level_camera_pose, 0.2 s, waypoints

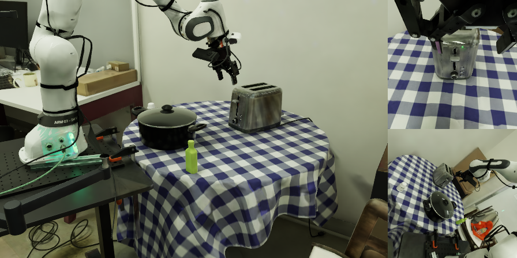R 144 369 1430, 24 96 16, 55 0 -83, 87. Camera 609, 0 38 93, 100 0 0
R536592607524596516555500417087

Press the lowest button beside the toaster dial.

R536593608524596516555500417087
